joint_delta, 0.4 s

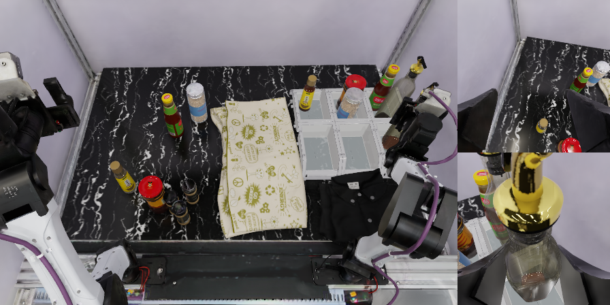R joints -27 86 41 38 0 0, 407 -510 191, 89 -45 -10, -45 -89 1, 57. L joints 25 57 100 -55 13 3, 230 380 462, 96 21 -20, 22 -98 1, 86. Camera -177 6 953, 51 2 -86, 0 -100 -2

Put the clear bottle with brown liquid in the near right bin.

R503508500505503503460
